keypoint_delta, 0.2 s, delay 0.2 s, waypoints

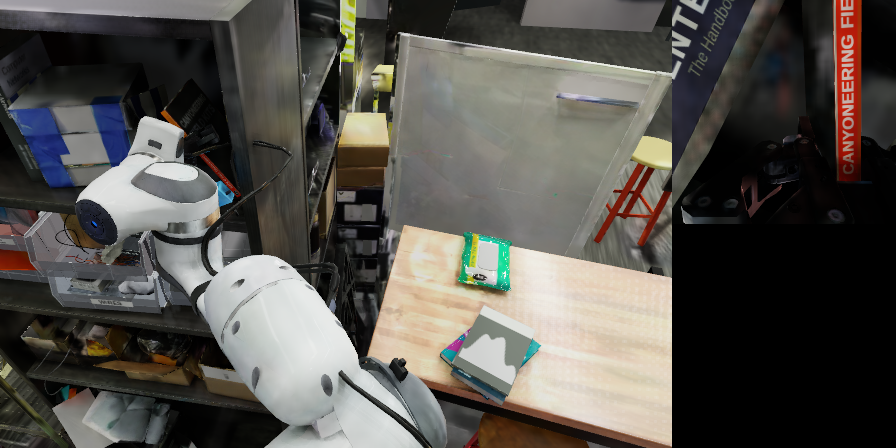R -256 424 757, 17 16 97, -89 45 9, 23. Camera 1052, 0 66 75, 100 0 0

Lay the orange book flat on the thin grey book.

R513503487504499499496503500
